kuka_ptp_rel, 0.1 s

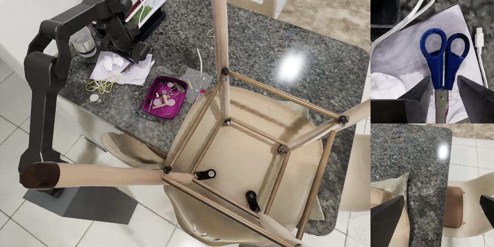R joints 1 69 74 -46 0 0, 348 -391 277, 76 2 -65, 2 -100 0, 86. L joints 2 139 125 -69 8 8, 498 393 38, 12 -14 -98, -11 -98 13, 26. Camera 21 -10 648, 43 17 -89, 36 -93 0

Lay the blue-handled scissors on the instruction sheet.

L: PTP_REL {A1 0.02, A2 0.14, A3 -0.27, A4 0.39, A5 0.00, A6 0.02}
L: GRIP(18.7)
